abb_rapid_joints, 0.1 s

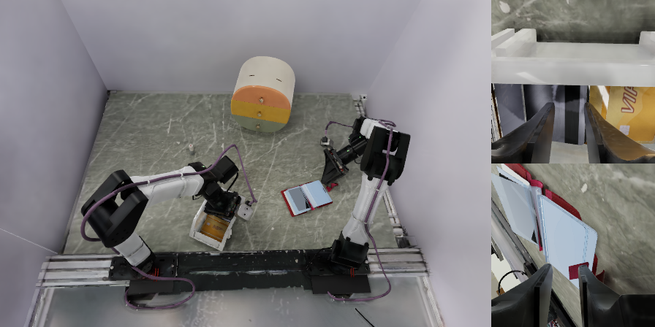R joints -17 135 95 -88 -39 -51, 292 -309 34, -27 74 -61, 21 -58 -79, 24. L joints -48 93 54 -40 23 65, 169 63 35, -17 -40 -90, -91 41 -1, 23. Camera -175 35 938, 51 -5 -86, -3 -100 4
T_ROB_R: MoveAbsJ [-17.4,135.4,95.4,-88.2,-38.8,-50.8], vmax, fine, tool0;
T_ROB_R: g_MoveTo 23.8;
T_ROB_L: MoveAbsJ [-47.8,93.1,53.7,-39.6,22.8,64.5], vmax, fine, tool0;
T_ROB_L: g_MoveTo 22.9;

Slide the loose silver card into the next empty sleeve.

T_ROB_R: g_MoveTo 24.5;
T_ROB_L: MoveAbsJ [-47.5,95.5,54.1,-39.6,22.8,65.3], vmax, fine, tool0;
T_ROB_L: g_MoveTo 24.5;
